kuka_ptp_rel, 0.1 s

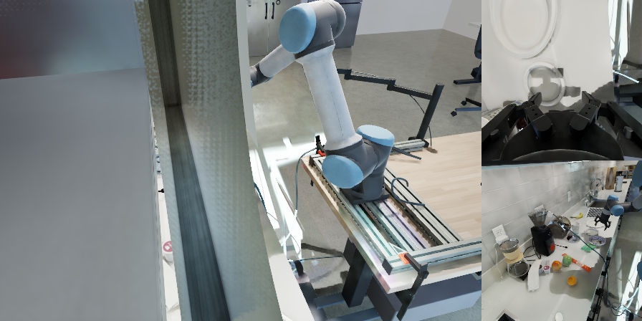R joints -240 -60 100 -140 -78 41, 485 -478 80, 27 -5 -96, -95 17 -27, 85. Camera 631 762 774, -19 -79 -58, -97 24 0

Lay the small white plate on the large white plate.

PTP_REL {A1 0.00, A2 0.03, A3 0.07, A4 -0.06, A5 0.00, A6 -0.03}
